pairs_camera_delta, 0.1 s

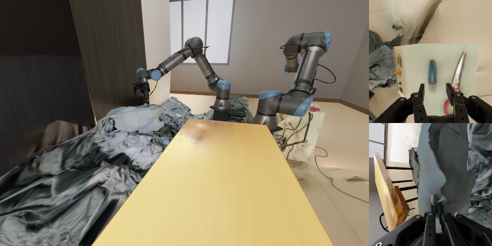R -276 -144 1208, 25 90 -35, -26 41 88, 10. L 1099 -227 1464, 8 91 41, 91 10 -40, 48. Camera 975, 0 -93 -38

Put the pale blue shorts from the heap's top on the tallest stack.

R: position x=+30 y=-57 z=-4 rotation rx=+0.0 ry=+1.0 rz=+0.3 grip=-10 | L: grip=-1
